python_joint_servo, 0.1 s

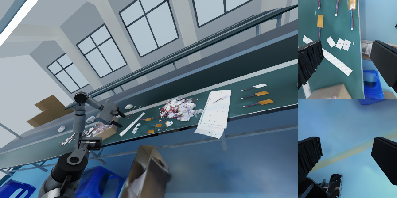R joints 119 -90 -59 -79 11 52 -10, 494 -392 -382, 27 2 -96, 2 -100 -2, 72. L joints 17 15 -109 -95 -74 123 49, 625 637 173, 27 -11 -96, -92 -31 -23, 72. Base. Head 41 34. Camera 360 15 516, 63 65 -42, 49 -76 -43
right.servo_j([2.072, -1.571, -1.037, -1.385, 0.198, 0.902, -0.179])
right.gripper.move(0.072)
left.servo_j([0.289, 0.255, -1.899, -1.652, -1.292, 2.146, 0.848])
left.gripper.move(0.072)
base.move(0.000, 0.000, 0.000)
head.move(0.720, 0.601)

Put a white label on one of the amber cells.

base.move(0.009, -0.006, -0.013)
